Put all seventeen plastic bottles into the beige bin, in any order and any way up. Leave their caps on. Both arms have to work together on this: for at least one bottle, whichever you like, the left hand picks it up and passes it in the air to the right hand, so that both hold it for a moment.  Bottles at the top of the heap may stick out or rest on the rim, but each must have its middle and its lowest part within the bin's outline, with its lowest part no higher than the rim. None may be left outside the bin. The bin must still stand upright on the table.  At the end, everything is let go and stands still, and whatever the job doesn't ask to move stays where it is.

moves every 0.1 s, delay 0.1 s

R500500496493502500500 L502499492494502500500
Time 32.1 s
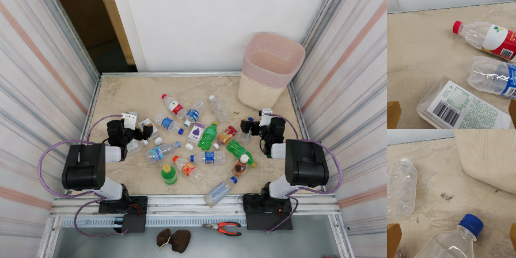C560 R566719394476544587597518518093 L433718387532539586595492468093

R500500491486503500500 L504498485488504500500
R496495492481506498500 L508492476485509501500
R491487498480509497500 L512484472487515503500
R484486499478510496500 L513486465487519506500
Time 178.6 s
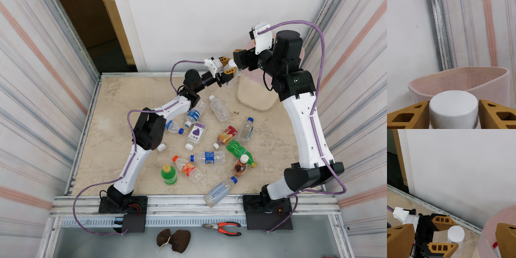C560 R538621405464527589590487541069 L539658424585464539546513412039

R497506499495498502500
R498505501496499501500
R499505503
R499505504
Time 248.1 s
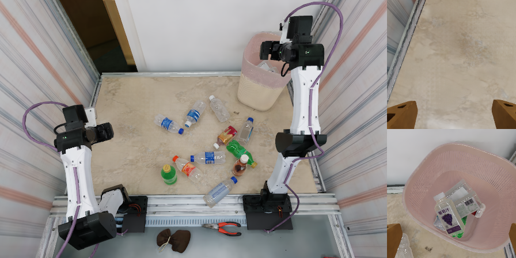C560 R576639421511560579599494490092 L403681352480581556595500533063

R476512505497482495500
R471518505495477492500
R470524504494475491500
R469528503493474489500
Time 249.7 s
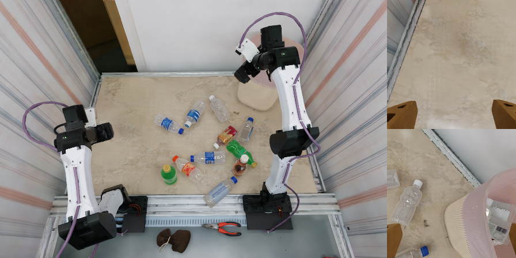C560 R547658416479573565566462565092 L403681352480581556595500533063

R470544488490473488500
R470542487490473488500
R470542486491473488500
R470542486491473488500
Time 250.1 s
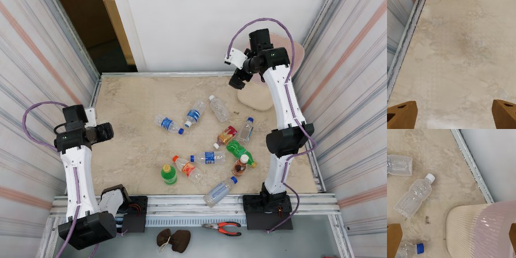C560 R539664413474578557544457579092 L403681352480581556595500533063

R470538485493473489500
R470538485493472489500
R470537485493473489500
R470537485494473489500
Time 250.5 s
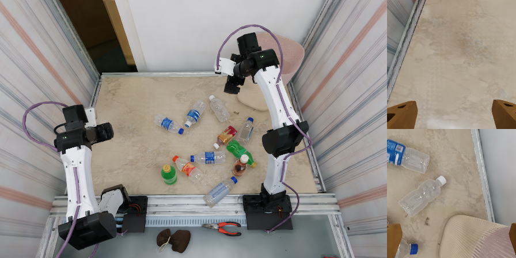C560 R531669409471581551519452586092 L403681352480581556595500533063

R470536484495473489500
R471533484496473489500
R472536484496473488500
R473539484495474487500
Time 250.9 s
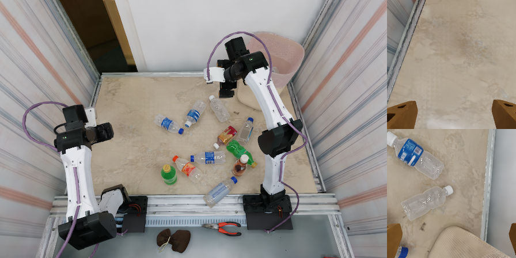C560 R522673406467583546493450586092 L403681352480581556595500533063

R474545484495474486500
R475548483494475486500
R478553481494475485500
R478554481494475485500
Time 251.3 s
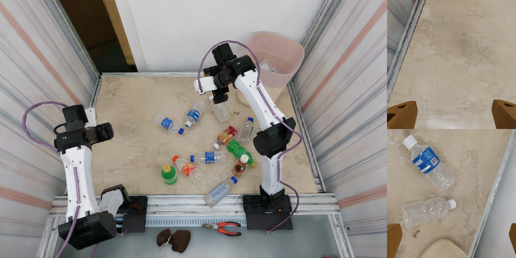C560 R513679400466586538467451581092 L403681352480581556595500533063

R480556480493475485500
R480556481494476485500
R488546487494482488500
R489547486493482487500
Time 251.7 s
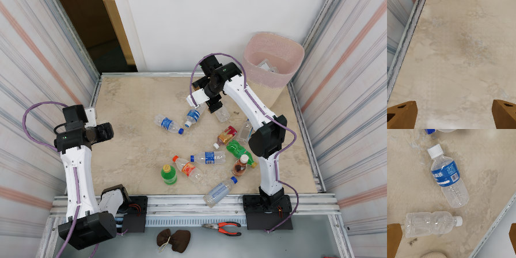C560 R506690394469591528444459572092 L403681352480581556595500533063

R489548485491480485500
R481550488492478486500
R476546492493479488500
R481538493494482490500
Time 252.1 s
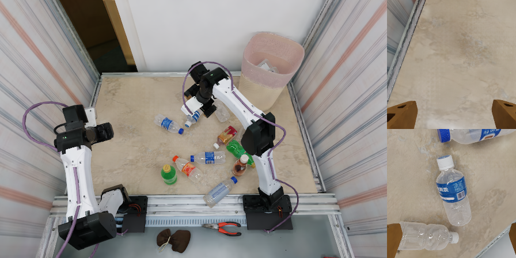C560 R500700392474594521429466561092 L403681352480581556595500533063

R491533493494486491500
R498532491494490492500
R502533490493492492500
R502533490493493493500
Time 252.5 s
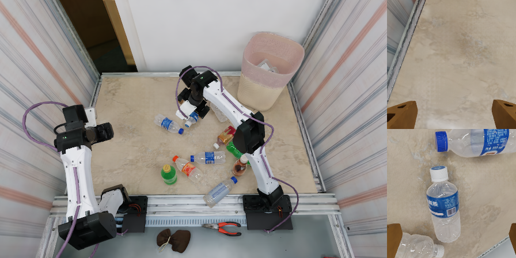C560 R494705393475595519421468552092 L403681352480581556595500533063

R502535490492494493500
R502536491492495493500
R503536491492495493500
R502536491492495493500
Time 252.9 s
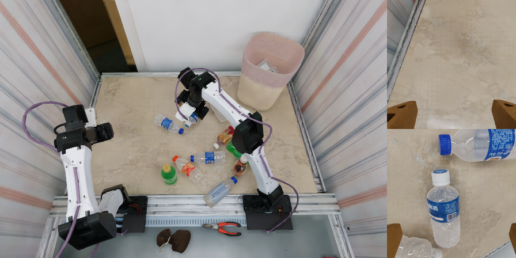C560 R493708392476596517418471549092 L403681352480581556595500533063

R502535491493495494500
R502532492493496494500
R503529493493497495500
R504526494494497495500
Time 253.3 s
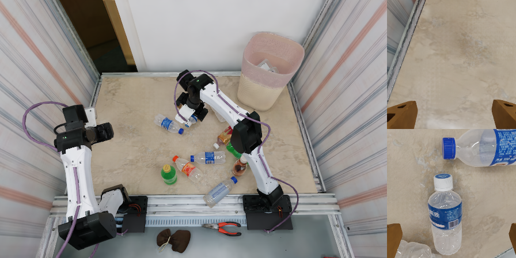C560 R492711391477596516417472548092 L403681352480581556595500533063

R504524494494498496500
R504523494494498496500
R504523494494498496500
R504521494495498496500
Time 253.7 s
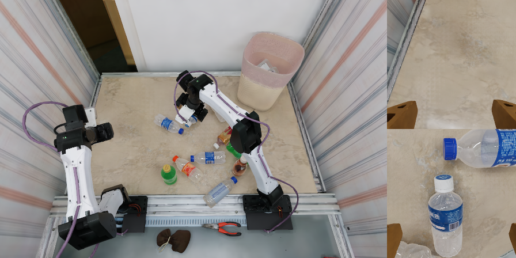C560 R493713391478597514416474548092 L403681352480581556595500533063

R503516494496498497500
R502507496497499499500
hold
hold
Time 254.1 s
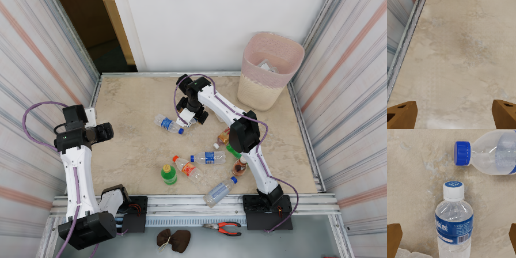C560 R494717390481598511415478547092 L403681352480581556595500533063

R498498500
R498498500
R499498500
R499498500
R499498501
R499498501
R499498501
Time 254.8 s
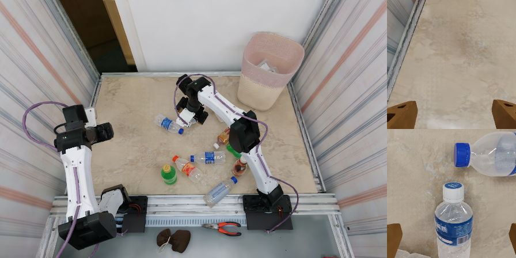C560 R493717390480598510415478547092 L403681352480581556595500533063

R499498501
hold
hold
hold
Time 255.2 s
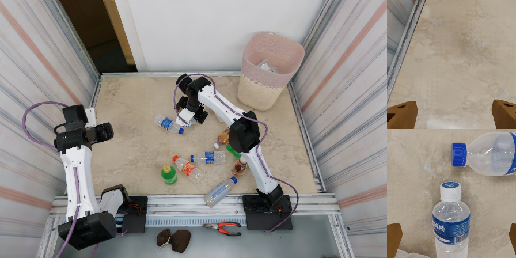C560 R493717390480597511415477547092 L403681352480581556595500533063

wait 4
R495512506502500501495
R489524512505499503495
R489524512505499503492
R491530510503499502492
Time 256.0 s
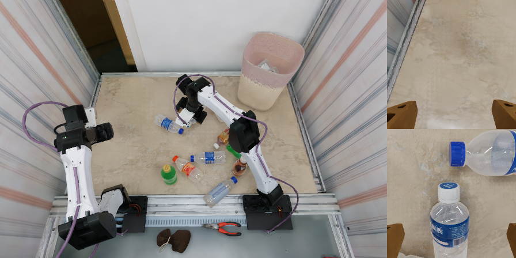C560 R492720391479597511415476547087 L403681352480581556595500533063

R492530509503499502492
R493532506502499501492
R494534504501499500492
R494531504501499500492
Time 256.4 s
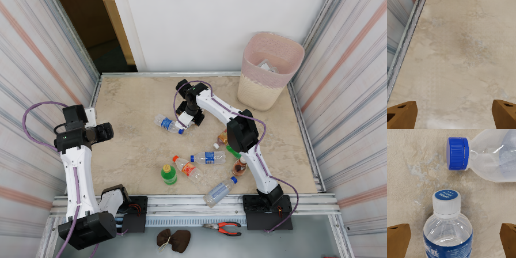C560 R491728392479597512415476547075 L403681352480581556595500533063

R495527502502499500492
R497524499501499500492
R499522497500499499492
R498516498500499499492
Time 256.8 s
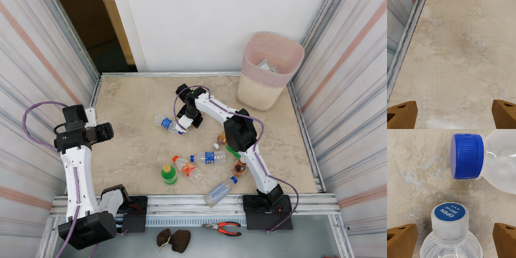C560 R491735393480597511415477547063 L403681352480581556595500533063

R497512499501499500492
R498509498501499500492
R498507498501499500492
R498506498501499500492
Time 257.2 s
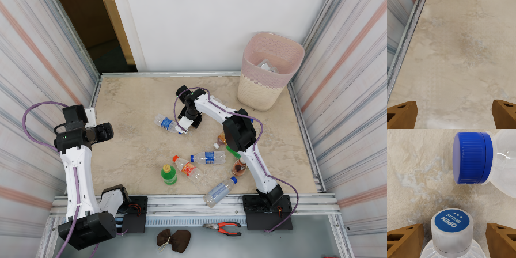C560 R491737393480597510415477547051 L403681352480581556595500533063

R498505498501499500492
R498504499501499500492
R498501500501500500492
R499499501501500500492
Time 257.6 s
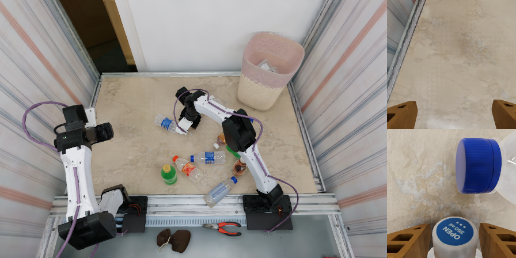C560 R490739392480597510414477546039 L403681352480581556595500533063

R500499501501500500492
R501499501500500499492
R501499500500500499492
R501498501500500500492
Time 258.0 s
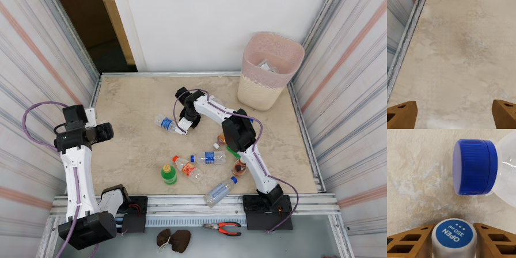C560 R490739392479597511414477546029 L403681352480581556595500533063

R500498502501500500495
R500498502501500500495
R500498502501500500506
R500498502
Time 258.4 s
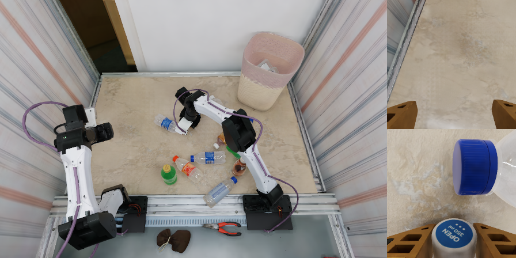C560 R490739392479597511414477546029 L403681352480581556595500533063

R500498501
R500498502
R500498501
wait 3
R504488497499500498500
R508478493497501497500
R507463498500502500500
R507452502502503503500
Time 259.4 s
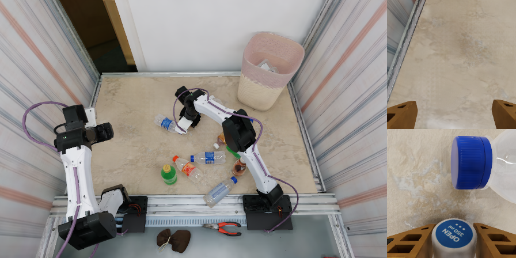C560 R490737393480597511414477546029 L403681352480581556595500533063

R510438509508505508500
R510420516514507513500
R510431514512506512500
R515434515512508513500
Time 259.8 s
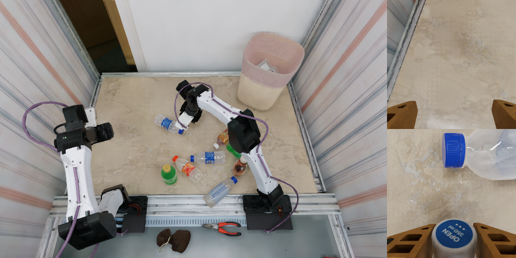C560 R491723394475595518416470545029 L403681352480581556595500533063

R519442513511510513500
R525442511510511513500
R527433513511512515500
R523426520513512517500
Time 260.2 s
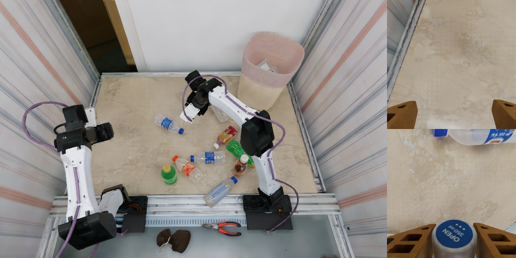C560 R497708398469590529423458548029 L403681352480581556595500533063

R519426523512512517500
R514429527512511518500
R511427530512510519500
R513424530513510520500
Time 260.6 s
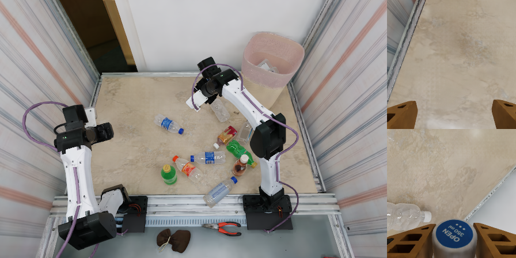C560 R504691406463582544434444550029 L403681352480581556595500533063

R515421530514510520500
R518429527513511519500
R520436525512511518500
R513456515508508514500
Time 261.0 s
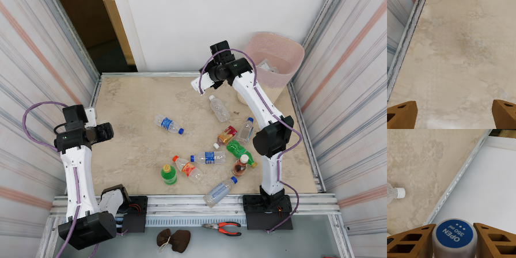C560 R509672417459570558448430548029 L403681352480581556595500533063

R505466509506504511500
R498473504505501509500
R497474503505500509500
R496478502504500508500
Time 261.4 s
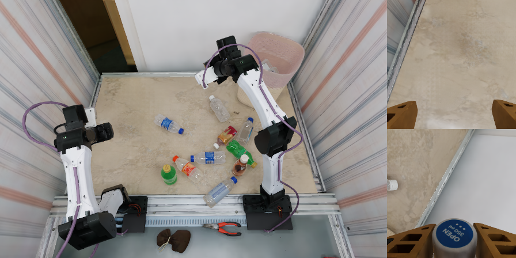C560 R512667419459567562453426549029 L403681352480581556595500533063

R496480501504500508500
R497480502504500507500
R499482502504500505500
R501485501504500503500
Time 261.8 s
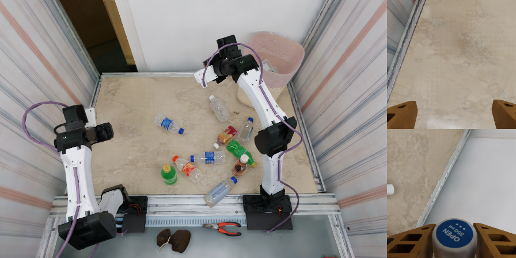C560 R511666420456565562457424548029 L403681352480581556595500533063

R501488500503500502500
R501493499
R501496498
R501499499
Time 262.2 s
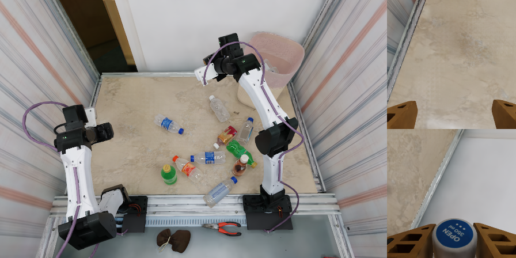C560 R511662420454561564459421546029 L403681352480581556595500533063

hold
R501502500
R501503500
R501503500
R501502500
R500503500
R500502500
R500502500
R500502500
R509495500498505501500
R518488501497509503500
R527476508498514508500
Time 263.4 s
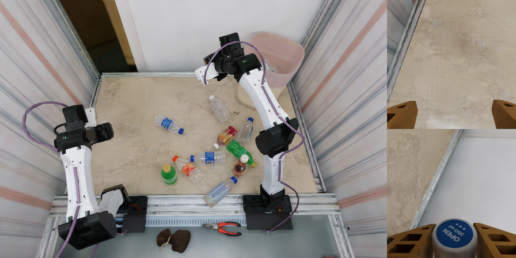C560 R512661420454561565460421546029 L403681352480581556595500533063

R534469513499518512500
R537477517497519514500
R538489519493519515500
R526503514492514511500
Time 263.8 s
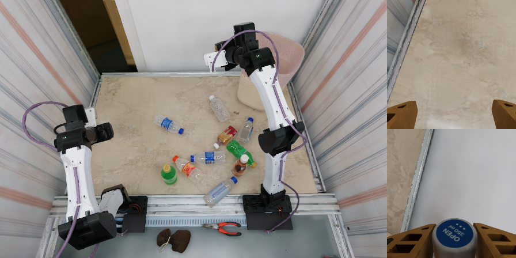C560 R522646425458551575479414546029 L403681352480581556595500533063

R525512517490514512500
R525522521488513513500
R520522520489511511500
R525522523490513513500
